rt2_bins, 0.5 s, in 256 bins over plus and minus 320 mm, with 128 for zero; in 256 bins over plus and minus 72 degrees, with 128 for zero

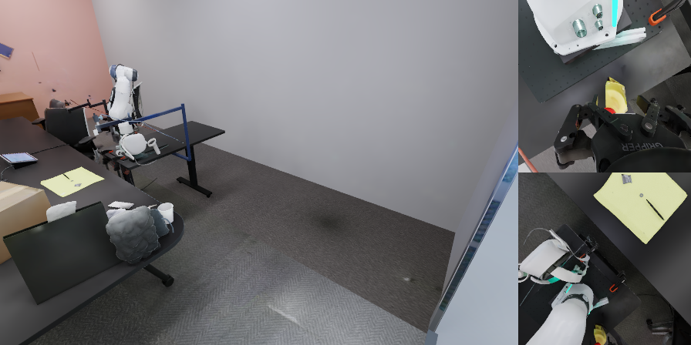R -69 -226 86, 10 24 -97, 87 -49 -3, 86. Camera 995 2443 1024, -67 -57 -47, -65 76 0

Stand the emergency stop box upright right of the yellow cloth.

0 128 128 121 128 128 128 0
